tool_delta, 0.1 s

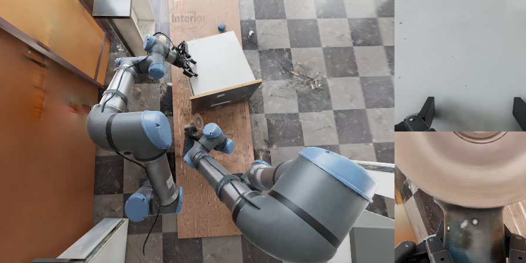R -38 842 72, -70 67 25, 59 73 -33, 57. L 15 755 486, 77 64 -1, 10 -13 -99, 88. Camera 975, 2 99 12, 100 -2 0

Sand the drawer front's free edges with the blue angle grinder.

R493491513507496501459 L497501502499500500499
